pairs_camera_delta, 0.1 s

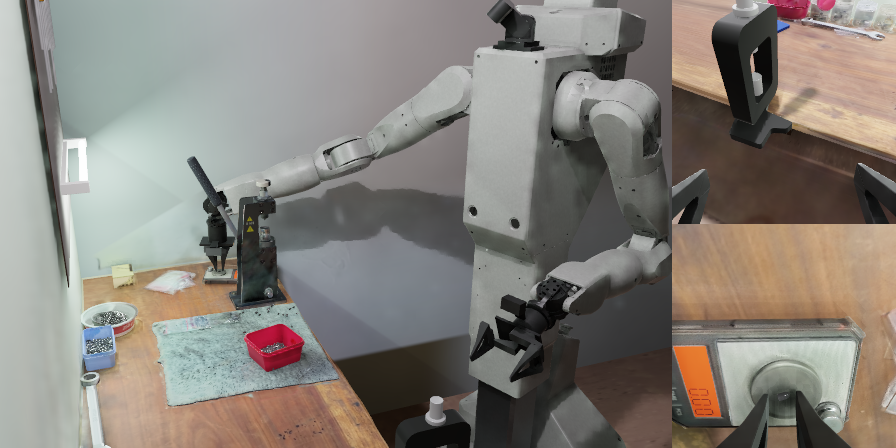R -361 134 2100, 0 94 34, -100 1 -1, 17. L 306 275 1313, -70 57 -44, -66 -27 70, 89. Base. Head -58 50. Camera 886, 0 -94 -34

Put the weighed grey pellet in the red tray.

R: position x=-1 y=+2 z=+1 grip=-1 | L: position x=+0 y=+0 z=+0 | base forward=+0 left=+0 turn_left=+0.0
